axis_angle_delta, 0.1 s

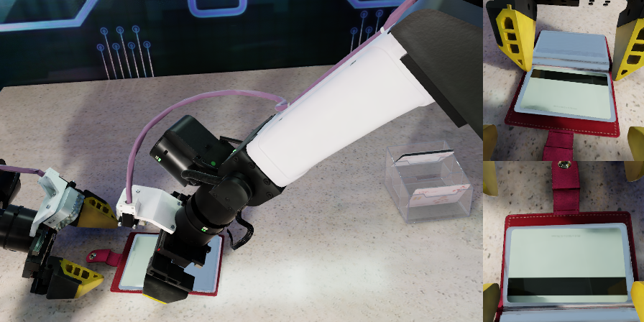R 224 103 15, 8 59 -80, 99 -15 -1, 95. L 237 187 30, -3 -88 -47, -100 3 1, 95. Camera -125 -4 495, 75 -3 -66, -7 -100 -4

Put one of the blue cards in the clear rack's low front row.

right position: 0.0 -0.1 0.3; rotation: 0.63 -0.39 0.67 0.6; gripper: 9.6
left position: 0.0 0.0 0.0; gripper: 9.6
